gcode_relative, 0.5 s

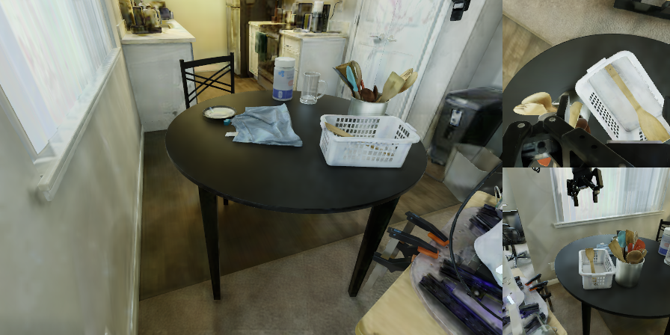R 345 -198 440, -8 -22 -97, -23 95 -19, 88. Camera 74 645 469, 66 -50 -56, -60 -80 1

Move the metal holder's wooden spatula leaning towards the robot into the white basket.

G91 G1 X67.2 Y-23.4 Z-76.0 A-3.1 B-5.3 C-12.1 S87.5
